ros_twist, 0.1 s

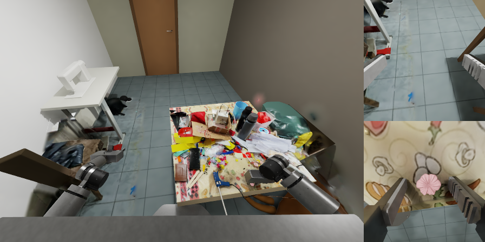R 326 -435 14, -1 0 -100, -4 -100 0, 43. L 517 428 97, 76 1 -65, 1 -100 0, 78. Base. Camera 85 -3 819, 69 0 -72, -1 -100 0

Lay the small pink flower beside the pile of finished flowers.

right_twist: {linear: {x: 0.000, y: 0.000, z: 0.000}, angular: {x: 0.00, y: 0.00, z: 0.00}}
right_gripper: {position: 0.010}
left_twist: {linear: {x: 0.000, y: 0.000, z: 0.000}, angular: {x: 0.00, y: 0.00, z: 0.00}}
left_gripper: {position: 0.078}
cmd_vel: {linear: {x: 0.000, y: 0.000}, angular: {z: 0.00}}
